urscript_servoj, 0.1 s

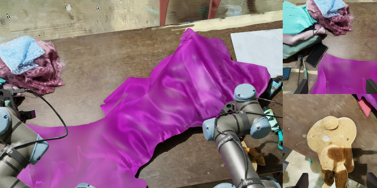R joints -89 -65 -135 -85 82 -29, 225 -471 149, -23 -13 -96, 52 -86 0, 87. L joints -46 -53 -109 -85 72 41, 372 365 445, 50 3 -87, -1 -100 -3, 87. Camera -308 68 1720, 47 -10 -88, -20 -98 0
servoj([-1.5591, -1.1424, -2.3497, -1.4795, 1.4386, -0.5143]) # right
rq_move(0) # right
servoj([-0.7965, -0.9245, -1.9024, -1.4899, 1.2595, 0.7236]) # left
rq_move(1) # left

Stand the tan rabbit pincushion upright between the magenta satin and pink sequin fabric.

servoj([-1.5587, -1.1459, -2.3616, -1.4647, 1.4379, -0.5137]) # right
